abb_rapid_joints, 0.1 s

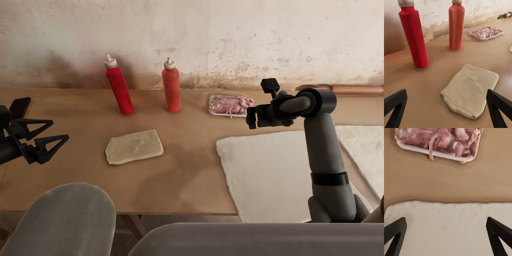R joints 2 12 0 -134 34 89 19, 535 -171 131, 61 10 -78, 15 -99 0, 89. L joints 29 40 57 -109 38 15 -77, 431 446 184, 77 -60 -21, -62 -79 -1, 89. Torso joints 707. Base. Camera 65 61 572, 70 0 -72, 0 -100 0
T_ROB_R: MoveAbsJ [1.5,12.4,0.3,-133.6,33.6,89.1,19.2], vmax, fine, tool0;
T_ROB_R: g_MoveTo 89.2;
T_ROB_L: MoveAbsJ [29.2,39.5,56.6,-109.1,37.8,14.5,-76.7], vmax, fine, tool0;
T_ROB_L: g_MoveTo 89.2;
Set_torso [706.7];
Set_base [0.0,0.0,0.0];

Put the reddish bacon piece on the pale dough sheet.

T_ROB_R: g_MoveTo 89.1;
T_ROB_L: g_MoveTo 88.9;
Set_base [9.9,-0.5,0.0];
